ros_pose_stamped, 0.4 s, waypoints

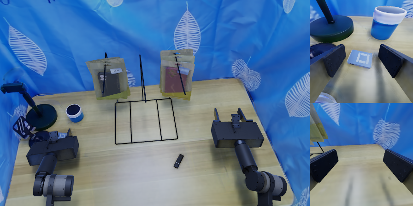R 575 -287 104, 97 0 -26, 0 -100 0, 85. L 534 378 22, 84 14 -52, 17 -98 1, 60. Camera 78 4 867, 58 -1 -81, -1 -100 0
right_pose: {position: {x: 0.5754, y: -0.2868, z: 0.1044}, orientation: {x: -0.793, y: -0.001, z: -0.609, w: 0.002}}
right_gripper: {position: 0.0854}
left_pose: {position: {x: 0.5340, y: 0.3783, z: 0.0223}, orientation: {x: -0.869, y: -0.077, z: -0.487, w: 0.040}}
left_gripper: {position: 0.0602}

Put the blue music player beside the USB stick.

right_gripper: {position: 0.0860}
left_pose: {position: {x: 0.5344, y: 0.3783, z: 0.0180}, orientation: {x: -0.869, y: -0.077, z: -0.487, w: 0.040}}
left_gripper: {position: 0.0535}
